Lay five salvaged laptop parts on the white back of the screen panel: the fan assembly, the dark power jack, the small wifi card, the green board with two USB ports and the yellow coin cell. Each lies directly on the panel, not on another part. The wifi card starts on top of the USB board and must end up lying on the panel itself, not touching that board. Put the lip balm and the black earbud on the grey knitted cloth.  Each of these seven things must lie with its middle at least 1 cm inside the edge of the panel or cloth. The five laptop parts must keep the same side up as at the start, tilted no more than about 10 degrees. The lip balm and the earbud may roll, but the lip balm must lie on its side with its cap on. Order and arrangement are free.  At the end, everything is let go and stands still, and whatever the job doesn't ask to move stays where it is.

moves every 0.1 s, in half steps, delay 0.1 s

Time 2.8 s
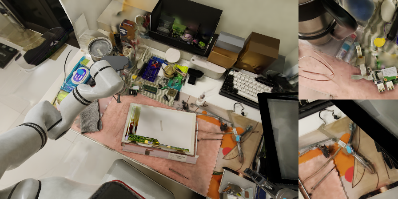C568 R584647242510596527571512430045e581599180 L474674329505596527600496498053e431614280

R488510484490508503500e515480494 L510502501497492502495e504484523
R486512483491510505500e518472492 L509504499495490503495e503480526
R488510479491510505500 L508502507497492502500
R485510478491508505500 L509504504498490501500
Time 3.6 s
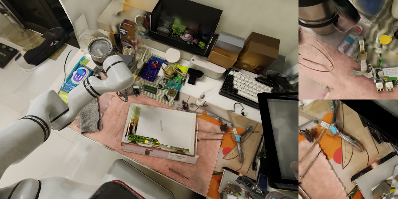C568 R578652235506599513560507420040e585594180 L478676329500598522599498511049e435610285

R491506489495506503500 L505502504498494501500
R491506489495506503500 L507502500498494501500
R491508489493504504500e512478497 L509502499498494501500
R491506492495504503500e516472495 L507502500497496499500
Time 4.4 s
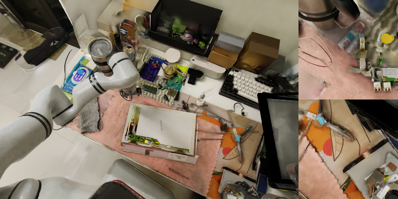C568 R576654231503600506554503416040e587589179 L479677329498598519598499518049e438607288

R494504494497504502500e510482497 L504500502
R499502494 L504500500500498500500
R497502495498502501500 L504502500
R496504493497504502500 L504502500498498501500
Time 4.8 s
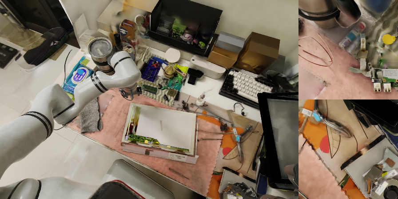C568 R575655230502600504552502415040e588588179 L480678329497598518598499520049e439607288

R496504493497504502500 L504500500498496501500
R494504494497504502500 L507500500
R492504493e505488501 L504502500500498500500
R493504495497502502500e507486500 L503500501500496500500
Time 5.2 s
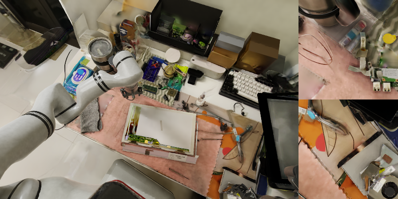C568 R573656228501600501549501413040e588588179 L480678329496598518597500522049e440606288

R498502497497502502500 L504500500
hold
Le498494508
Le498492508
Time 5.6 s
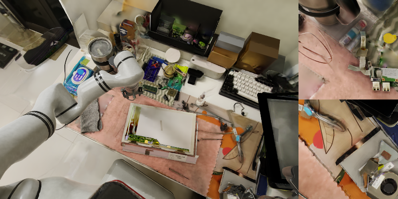C568 R573656227500600500548500412040e589586180 L481678329496598517597500523049e440606288

L500498504
hold
hold
hold
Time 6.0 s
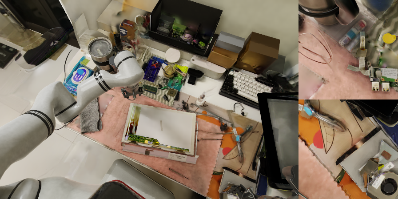C568 R573656227500600500548500412040e589586180 L481678329496598518597500524049e440606289

hold
hold
L499504503
L499506503
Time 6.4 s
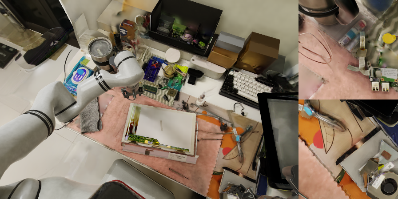C568 R573656227500600500548500412040e589586180 L481678329496598517597500524049e440606289

L499508503
L499508503
L501504502
L501506502
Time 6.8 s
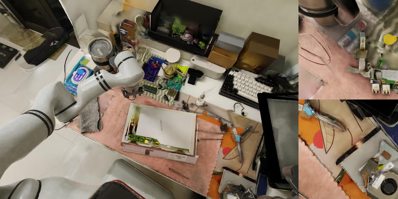C568 R573656227500600500548500412040e589586180 L481679330496598517597500524049e440605289

L501508502
L501508502
L501508502
L500506500
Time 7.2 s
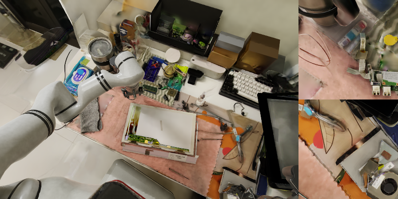C568 R573656227500600500548500412040e589586180 L481681331496598518597500524049e440605289

L500506500
L501508502
L501510502
L501508502
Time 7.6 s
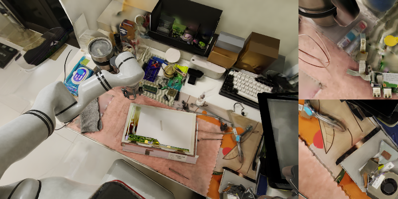C568 R573656227500600500548500412040e589586180 L481682332496598518597500524049e441605289

L502504499
L500506500498502501500
L501508502
L504508502
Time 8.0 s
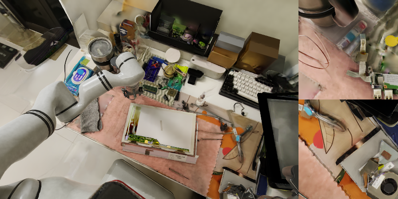C568 R573656227500600500548500412040e589586180 L480683332495598517597501523049e441605289

L503508501
L502506499
L502506499
L500508500
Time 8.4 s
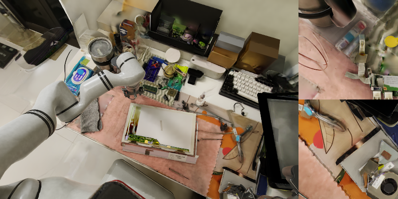C568 R573656227500600500548500412040e589586180 L481684333495598517597500523049e441605289

L503508501
L501508502
L502506499
L502506499
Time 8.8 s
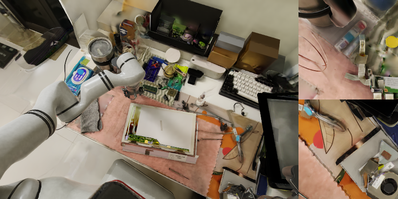C568 R573656227500600500548500412040e589586180 L481686333496598517597500523049e442605289

L500508500
L500508500
L500510500
L500508500
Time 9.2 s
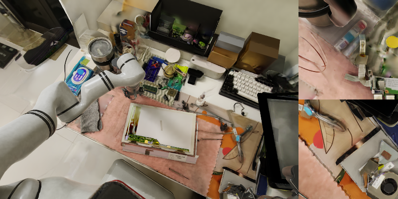C568 R573656227500600500548500412040e589586180 L481687334496598517597500523049e442605289

L502506499
L502504499e493496504
L501506497e493496504
L498504501
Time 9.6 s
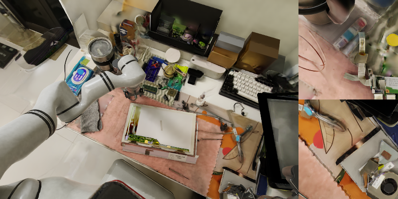C568 R573656227500600500548500412040e589586180 L481688333496598517597500523049e442605289

L498506501
L499506498
L499506498
L500500500
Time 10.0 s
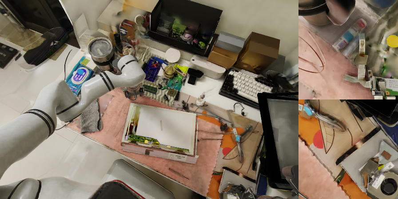C568 R573656227500600500548500412040e589586180 L481689334496598517597500523049e442605290

hold
hold
hold
L499498505
L497496511
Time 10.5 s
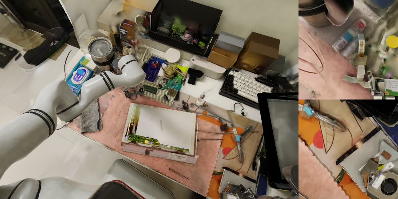C568 R573656227500600500548500412040e589586180 L481689334496599517597501523048e442604290

L499498510502500499471
L500498504502500499471
L498500501500500500482
L497502499500500500490
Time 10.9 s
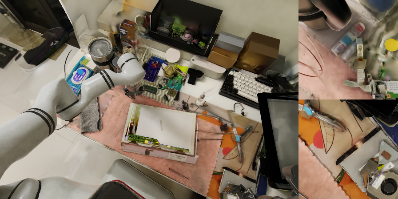C568 R573656227500600500548500412040e589586180 L481688335496598517597500523030e442604290

L498500501500500500490
L498500501500498500490
L499490498
L501478497
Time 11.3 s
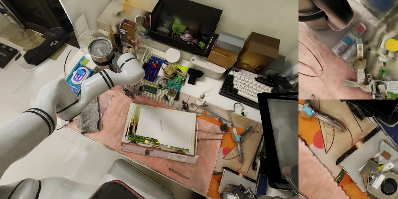C568 R573656227500600500548500412040e589586180 L481688335496598517597500523030e442604290

L505462488
L508450477
L504470484
L500494496
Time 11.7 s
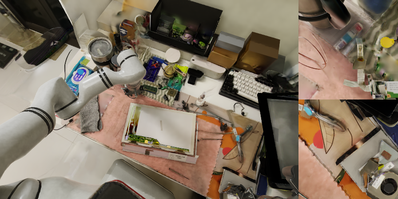C568 R573656227500600500548500412040e589586180 L482680332496598517597500523030e441603291

hold
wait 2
R500504500500504500500 L505500488
R503508501500506500500 L509500479
R503510501500508500500 L511502471
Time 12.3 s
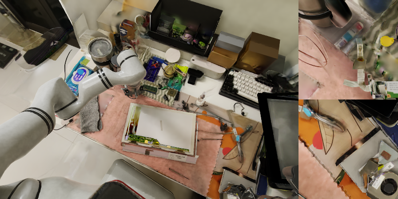C568 R573657228500600500547500411040e589587180 L483680330496598517597500524030e441604290

R501510502500508500500 L511504471
R501510502500508500500 L510504469
R500508500500506500500 L508502477
R500508500500508500500 L506502478
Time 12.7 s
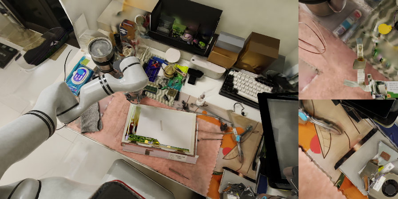C568 R574658228501600500542500409040e588588180 L485680325496598517597500524030e442606288

R501512502500510500500 L508502474
R501514502499510498500 L511502471
R501512502499510498500 L511502471
R502512503500508500500 L511502471
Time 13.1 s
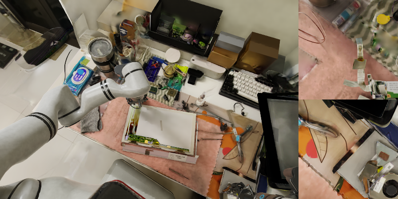C568 R574661228502600500535499406040e587589180 L486680320496598517597500524030e442608287

R502510503502508499500 L511502471
R501512502502510499500 L511502471e500500500
R500512500500510500500 L511502471e499498503
R501512502500510500500 L511500475
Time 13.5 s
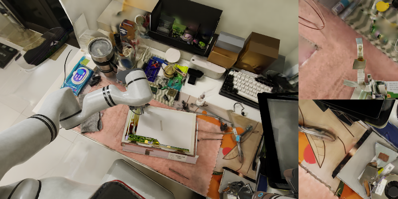C568 R575663229502600500528500404040e587591180 L488681314496598517597500524030e443609285

R503512501500510500500 L511498475
R503514501500510500500 L514500471
R501512502499510498500 L510502473
R501512502500510500500 L509502472e502498503
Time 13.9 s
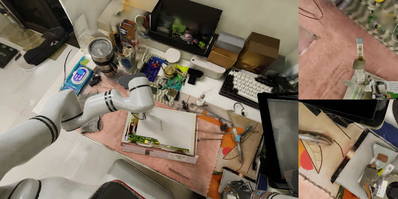C568 R576665230503600500521499402040e586592180 L490681309496598517597500524030e444609284

R502512503500510500500 L511502471e503494505
R501512502500510500500 L514498476
R499512503500508500500 L514498476
R501514502499510498500 L514500471
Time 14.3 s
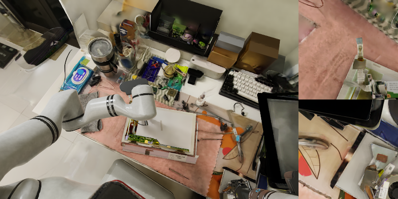C568 R577667231504600500514500401040e585594181 L492681303496598517597500524030e445609284

R503512501499510498500 L514500471
R502512503500510500500 L514500471e507492508
R502512503502512499500 L514500471e506490510
R501514502502512499500 L513498479
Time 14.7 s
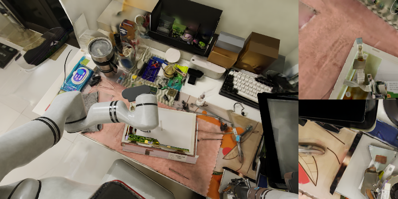C568 R578669231505600500506500400040e584595181 L494682297495598517597500524030e447609283

R501514502500510500500 L514500476
R501514502500510500500 L514500471
R501510502500508500500 L511500480e508490509
R502516503500514500500 L509506483e505488513
